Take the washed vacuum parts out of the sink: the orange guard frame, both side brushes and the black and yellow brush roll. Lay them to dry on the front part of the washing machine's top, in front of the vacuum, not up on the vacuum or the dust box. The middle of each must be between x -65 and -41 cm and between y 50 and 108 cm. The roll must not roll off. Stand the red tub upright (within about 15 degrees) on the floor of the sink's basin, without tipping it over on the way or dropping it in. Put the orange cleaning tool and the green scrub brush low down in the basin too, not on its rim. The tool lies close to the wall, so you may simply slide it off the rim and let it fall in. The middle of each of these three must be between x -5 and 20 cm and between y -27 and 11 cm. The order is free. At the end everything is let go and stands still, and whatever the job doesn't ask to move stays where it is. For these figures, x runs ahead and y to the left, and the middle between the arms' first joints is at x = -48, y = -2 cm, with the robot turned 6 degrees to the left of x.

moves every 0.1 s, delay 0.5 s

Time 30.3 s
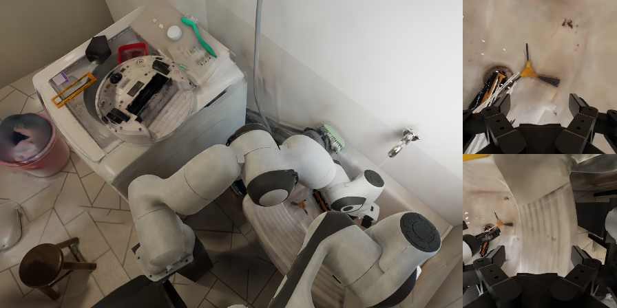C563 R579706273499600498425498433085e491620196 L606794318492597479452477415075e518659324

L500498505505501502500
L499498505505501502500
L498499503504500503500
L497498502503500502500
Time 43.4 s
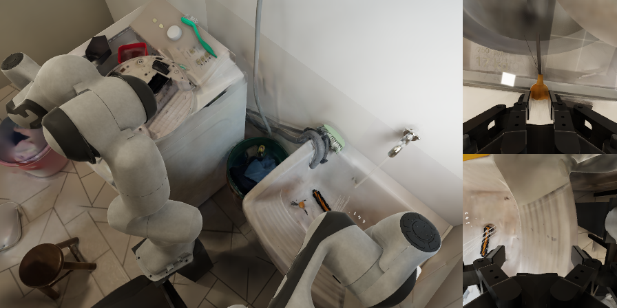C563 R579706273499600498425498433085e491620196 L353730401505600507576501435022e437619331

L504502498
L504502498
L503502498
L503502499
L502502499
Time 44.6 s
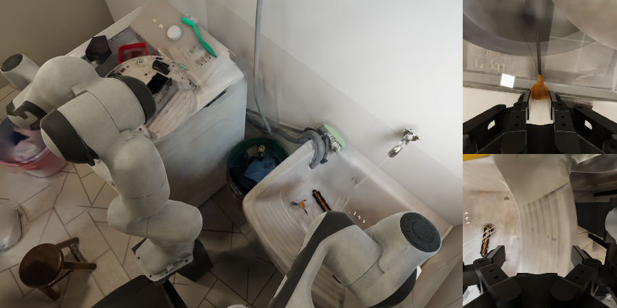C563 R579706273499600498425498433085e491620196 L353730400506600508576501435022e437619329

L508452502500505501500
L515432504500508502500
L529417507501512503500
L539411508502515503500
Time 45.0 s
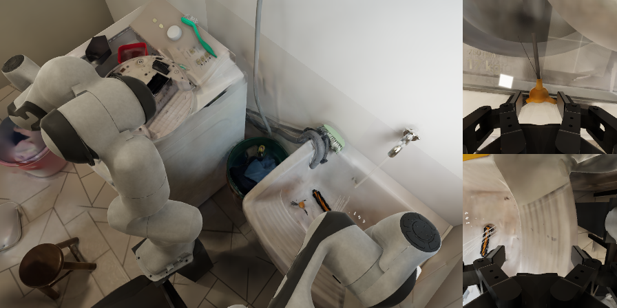C563 R579706273499600498425498433085e491620196 L355731400507600507576499435046e437618329

L551416507502517502500
L559422506502518502500
L566434506502518503500
L570444507501518504500
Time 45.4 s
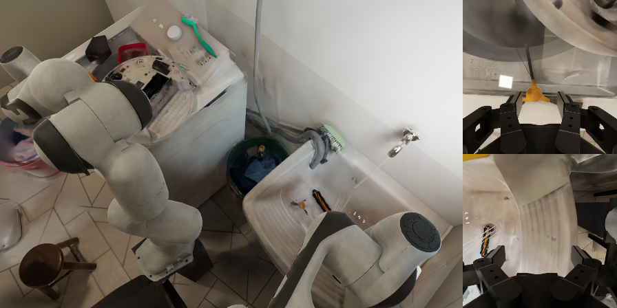C563 R579706273499600498425498433085e491620196 L358722400507600504570498429046e436616321

L575458507501518504500
L578469507500518504500
L579480506500517504500
L579486506499516503500
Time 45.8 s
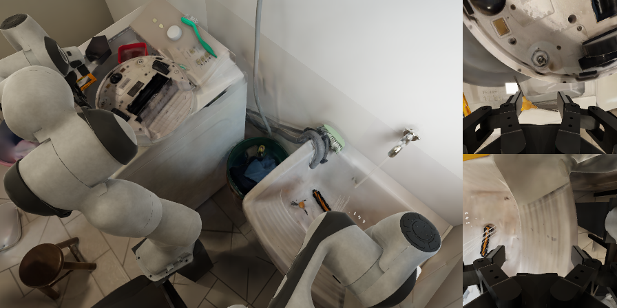C563 R579706273499600498425498433085e491620196 L375700403506600504554500416046e432613301

L579490505500515503500
L578492504500515503500
L579494501500515503500
L580495498500515503500
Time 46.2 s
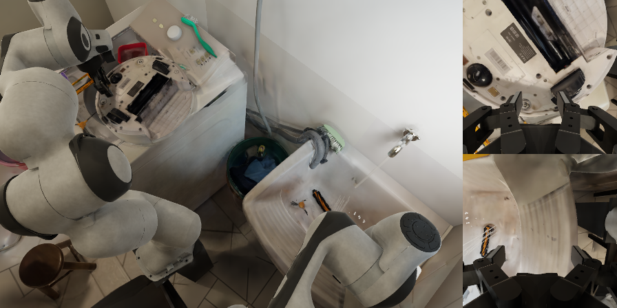C563 R579706273499600498425498433085e491620196 L400687407505600503533502406046e431614290

L581497494501515503500
L581499490501514502500
L581501486501514501500
L581503483502513500500
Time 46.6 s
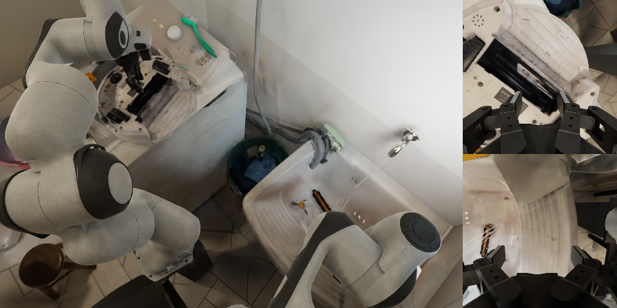C563 R579706273499600498425498433085e491620196 L427685409503600502512502401046e432614288

L580506479502513500500
L580508477503512500500
L579511474504512500500
L578513471505511499500
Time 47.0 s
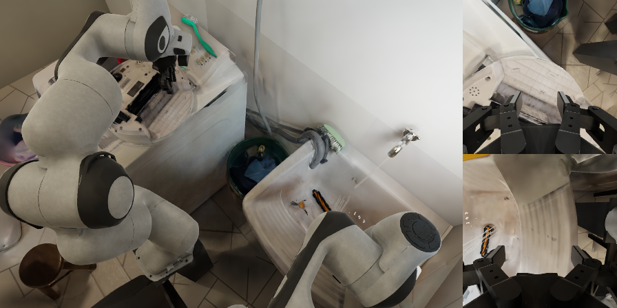C563 R579706273499600498425498433085e491620196 L454686407499600501492501400046e433614288

L575514467505510499500
L574515464505510499500
L572516462505510499500
L573517460505509499500
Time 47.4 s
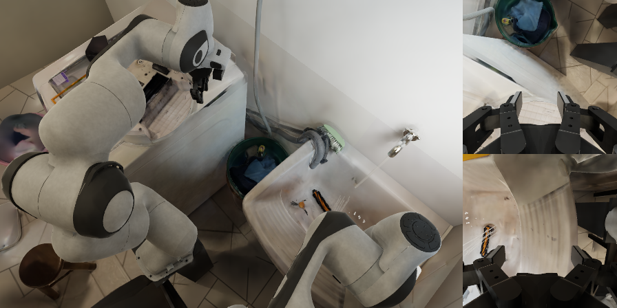C563 R579706273499600498425498433085e491620196 L479689399497600501474500403046e434614288

L573518460505509499500
L575519461504509500500
L577520462503509500500
L579521463503509500500
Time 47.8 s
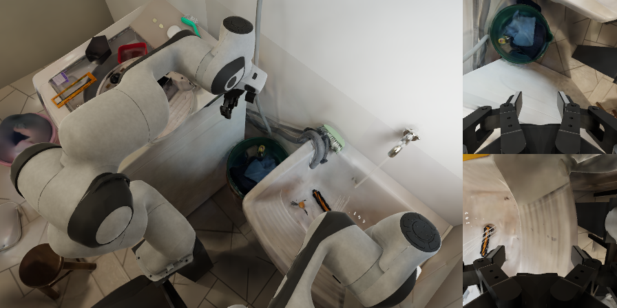C563 R579706273499600498425498433085e491620196 L502694387495600505459502409046e435614288

L581523464503509500500
L582523465502509501500
L584525467502509501500
L585529469502510501500
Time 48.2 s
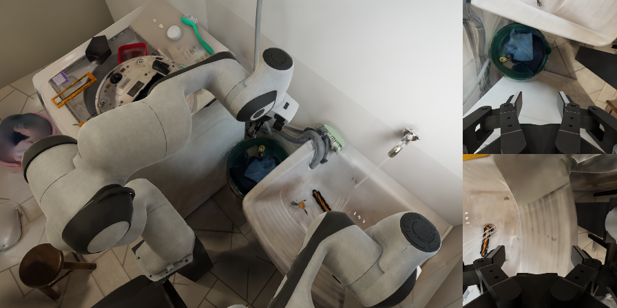C563 R579706273499600498425498433085e491620196 L523700372494599510447505415046e438613289

L585535472503510502500
L584540473503510502500
L582547475503510503500
L581552476503510503500
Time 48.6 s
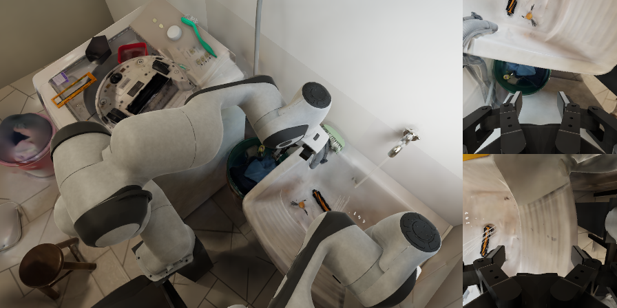C563 R579706273499600498425498433085e491620196 L543708357493599513436506424046e446612294

L579558479503510503500
L578563480503510502500
L574570483503510502500
L571574485503509502500
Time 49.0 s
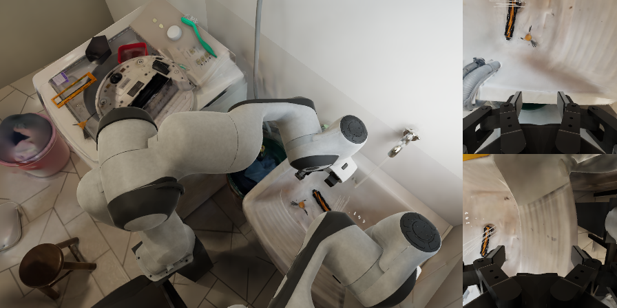C563 R579706273499600498425498433085e491620196 L563719344492598516425505434046e461613301

L566580492503508502500
L563584499503507501500
L557589510503505501500
L551592519504504500500
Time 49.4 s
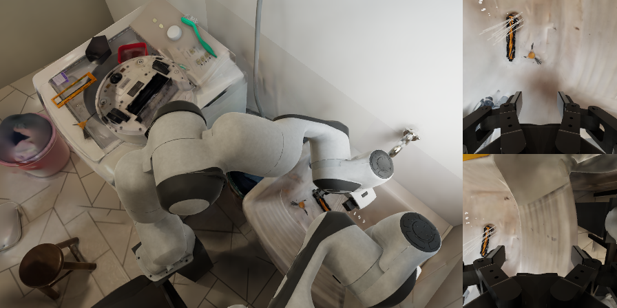C563 R579706273499600498425498433085e491620196 L580735334490598520416502445046e481619309

L545592529504502499500
L540592535504500498500
L534582537504499498500
L530573537504499498500
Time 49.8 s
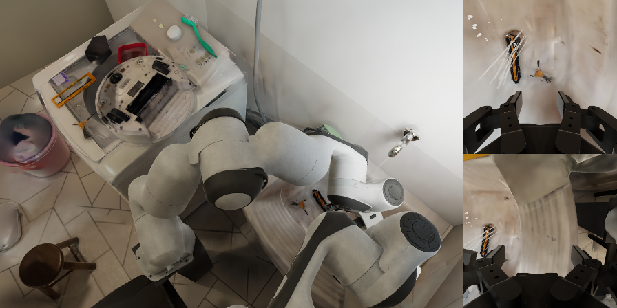C563 R579706273499600498425498433085e491620196 L593757328488597521410499456046e500632314

L527556531504499497500
L525543527504500497500
L522526520504500497500
L520514516504501497500
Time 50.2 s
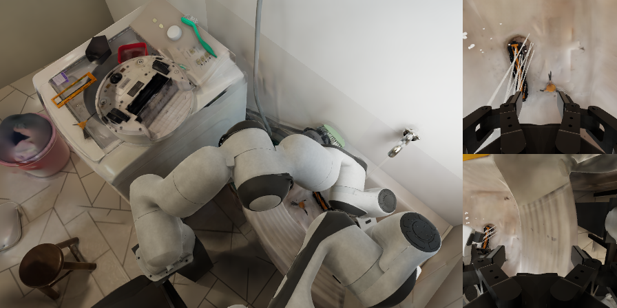C563 R579706273499600498425498433085e491620196 L600782333487597522409497459046e514649318

L518507514504501497500
L516505513504501497500
L514505512504501498500
L512506512504501498500
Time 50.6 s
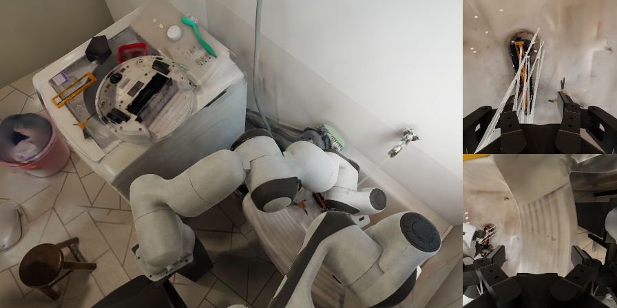C563 R579706273499600498425498433085e491620196 L603798339486597521409496458046e520662322

L510507510504501498500
L507506506503501499500
L504504503
L502501501
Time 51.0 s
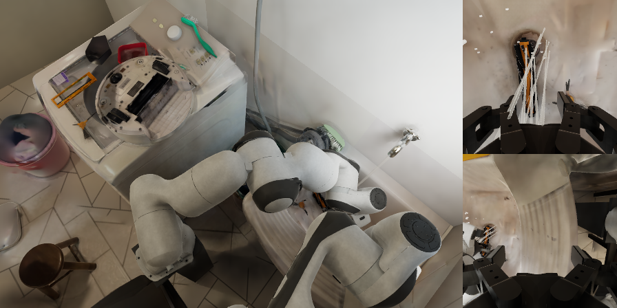C563 R579706273499600498425498433085e491620196 L605799340487597521410497457046e521664322

hold
L499498501
L498498500
L498498500
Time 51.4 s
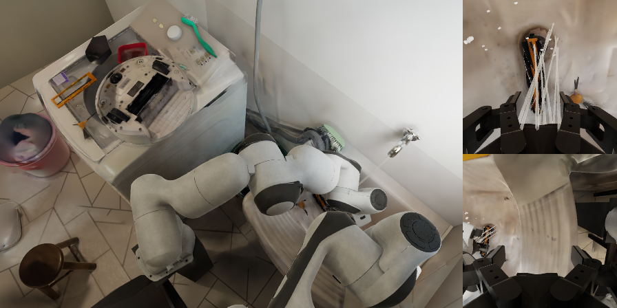C563 R579706273499600498425498433085e491620196 L607801342488596525409500459046e522666321

L498498499
L498498499
L498498499
L498498499
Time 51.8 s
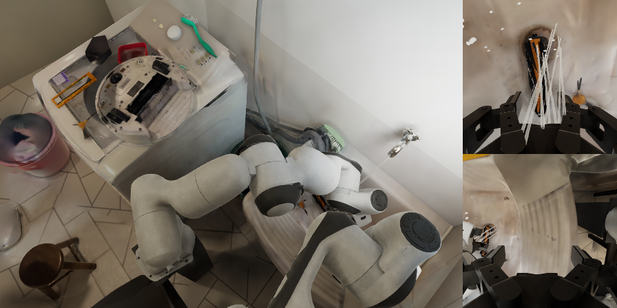C563 R579706273499600498425498433085e491620196 L608801342489596525409500459046e523667321

L498498499
L498498499
L498498499
L498499499
L498499499
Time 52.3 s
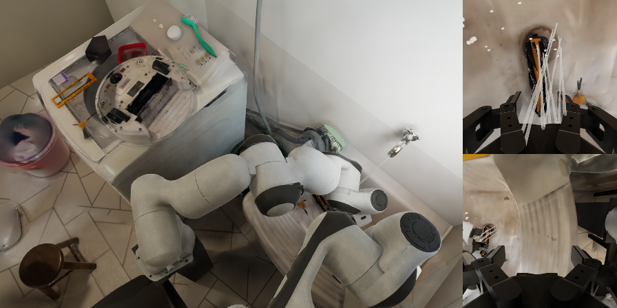C563 R579706273499600498425498433085e491620196 L608801343489596525409500459046e523667321

L498498499
L498499499
L499510500500498499500
L500522502500497498500
L502539504501496496500
L504555507501496495500
L506558509501497495500
L508554511501498496500
L511543511501499496500
L513533510501500496500
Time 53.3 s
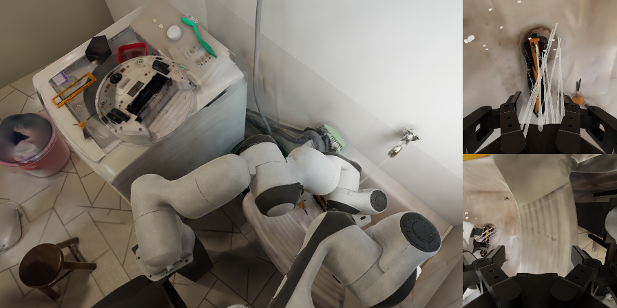C563 R579706273499600498425498433085e491620196 L607803342489596525410501457046e523668321

L513522508501500497500
L509519505
L509515504
L509512504
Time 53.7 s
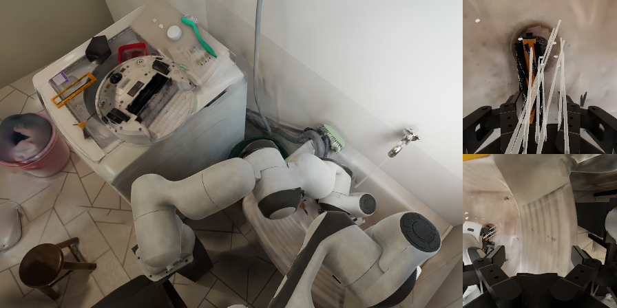C563 R579706273499600498425498433085e491620196 L605816344489596525412502453046e525676321

L509510504
L509509503
L508508503
L506507501
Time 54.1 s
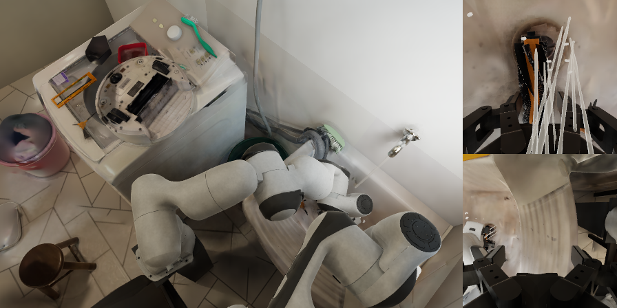C563 R579706273499600498425498433085e491620196 L606820345490596525412503453046e526680321

L503505501
L502502500
hold
hold
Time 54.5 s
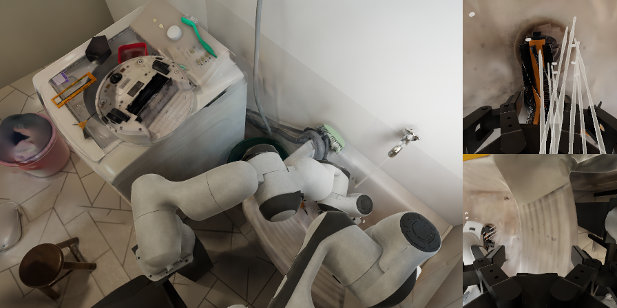C563 R579706273499600498425498433085e491620196 L607822346491596526412504453046e526682321

L500501500499500500460
L500501500499500500460
L500501500499500500460
L499502501499500500468
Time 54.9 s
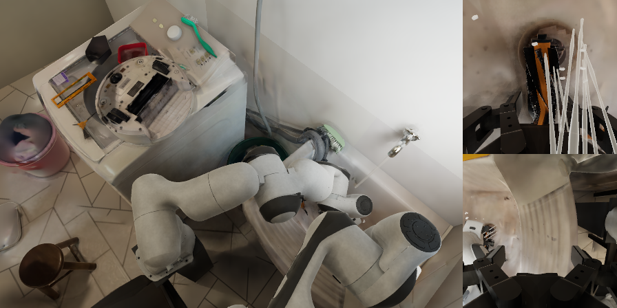C563 R579706273499600498425498433085e491620196 L608823346492596526412505453046e527684321

L499502501499500500475
L499502501499500500475
L499502501499500500475
L499502501
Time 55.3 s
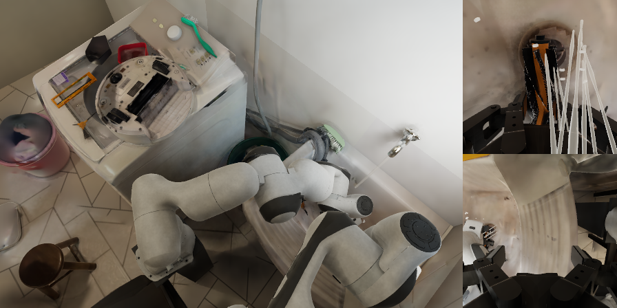C563 R579706273499600498425498433085e491620196 L608823346492596526412505453029e527684321

L498502501
L499502501
L498502501
L498502501
L499490497
L500478494
L500455487
L499434481
L493412473
L483400467499500503490
L471394465500500505490
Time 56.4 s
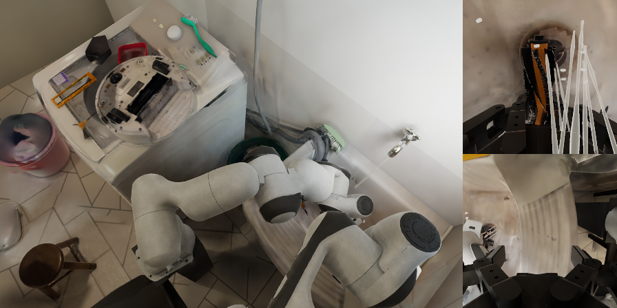C563 R579706273499600498425498433085e491620196 L609822346492596526412506453025e527683321

L462393465500499505490
L453395470499497505490
L446397476499496504490
L439400486499494504490
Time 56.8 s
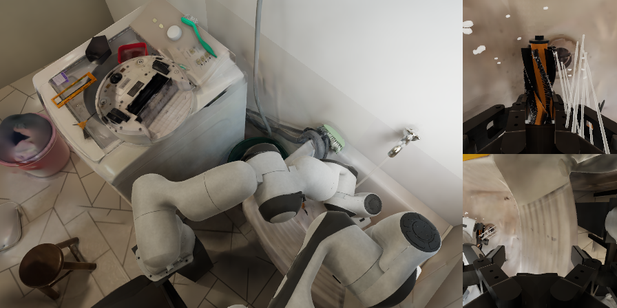C563 R579706273499600498425498433085e491620196 L615809342496596526412509454024e525675319

L433402493498493503490
L427406503497491502490
L422409510497489501490
L417415517497489501490
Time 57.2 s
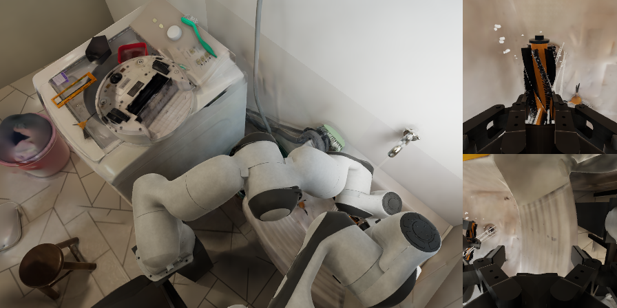C563 R579706273499600498425498433085e491620196 L614781334497597526412510453024e518654315

L413420520497489501490
L409427523497489501490
L407433524496489501490
L404440527496489501490
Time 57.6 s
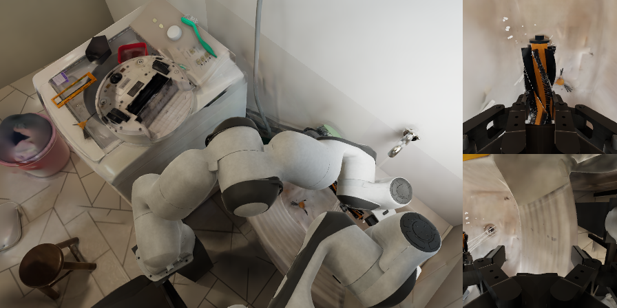C563 R579706273499600498425498433085e491620196 L605754334497597524417511445024e503635312

L402446529496489501490
L400453531497489500490
L399458531496489500490
L398465531496489500490
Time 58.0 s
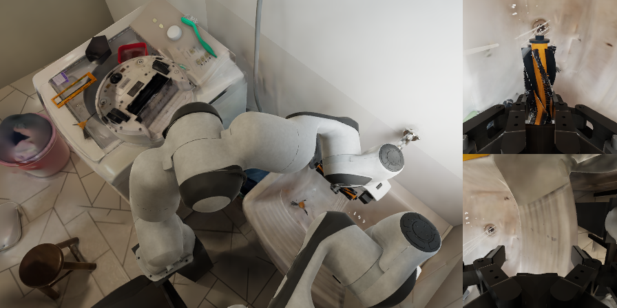C563 R579706273499600498425498433085e491620196 L589731343497598520426512434024e484621310

L399470530495489500490
L400475529495489500490
L401479528495490500490
L403481528495490500490
